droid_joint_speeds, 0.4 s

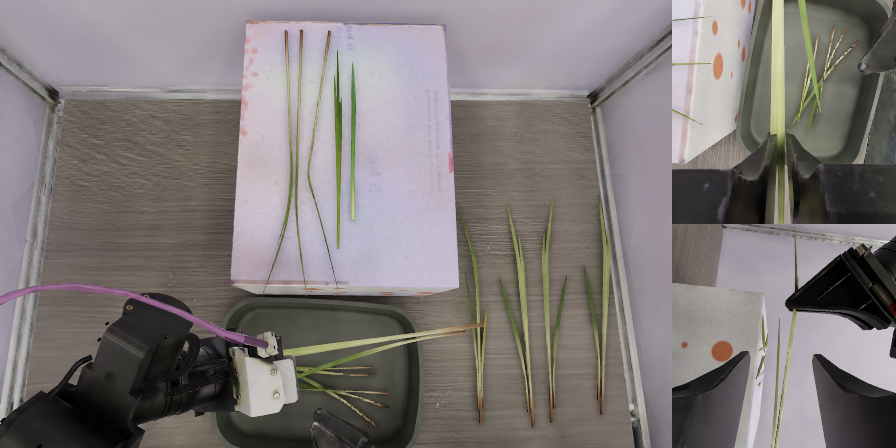R joints 75 57 25 30 17 -96, 163 7 260, 51 86 -3, -8 8 99, 51. L joints -29 86 98 -71 33 43, 248 82 283, 10 -69 -72, -99 -14 -1, 5. Camera 298 -5 851, 21 -2 -98, -1 -100 2

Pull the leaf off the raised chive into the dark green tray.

[-0.23, 0.14, 0.11, 0.03, -0.22, -0.01, 0.41, 0.00, 0.01, 0.02, -0.02, 0.00, 0.00, 0.98]
